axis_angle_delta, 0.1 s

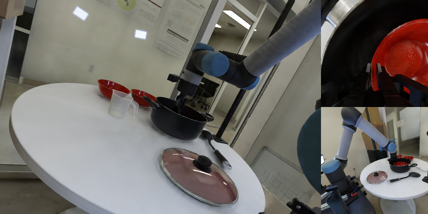R 601 -114 75, 0 -1 -100, 57 -82 1, 8. Camera 61 456 280, 73 -65 -24, -54 -75 39

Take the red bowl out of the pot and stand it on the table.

position: -0.2 0.2 3.9; rotation: -0.75 -0.66 0.00 2.5; gripper: 0.0
